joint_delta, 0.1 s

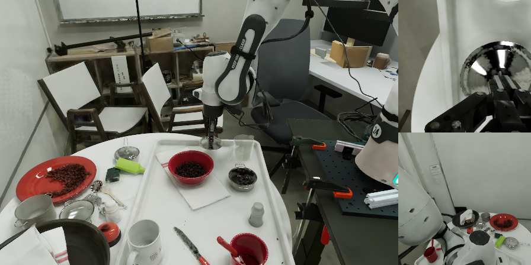R joints -40 46 6 -119 -17 167 -20, 474 -282 83, 3 0 -100, -4 100 0, 3. Camera 434 572 638, 9 -85 -52, -99 -10 0

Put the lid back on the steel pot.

R486368525407519443497497
